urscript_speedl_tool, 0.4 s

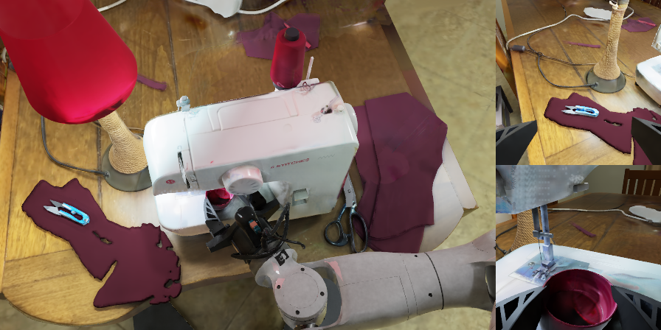R -51 692 258, -54 26 80, 83 -1 56, 51. L -430 523 78, 19 57 80, 97 -1 -22, 90. Camera 796, 0 91 42, 100 0 0

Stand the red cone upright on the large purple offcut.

speedl(in_tool([-0.003, 0.000, 0.002, -0.01, 0.00, 0.00]), a=5) # right
rq_move(46) # right
speedl(in_tool([0.000, 0.000, 0.000, 0.00, 0.00, 0.00]), a=5) # left
rq_move(0) # left
